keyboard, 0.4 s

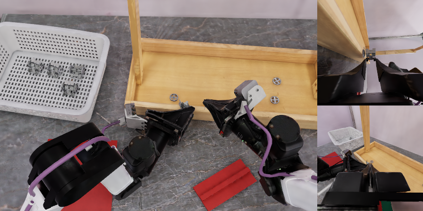R 117 681 373, -65 1 76, 76 0 65, 0. L 72 765 388, 47 2 88, 2 -100 1, 31. Camera 841, 0 88 47, 100 0 0

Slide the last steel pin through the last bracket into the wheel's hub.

R> x1 L> r1 w1 x31
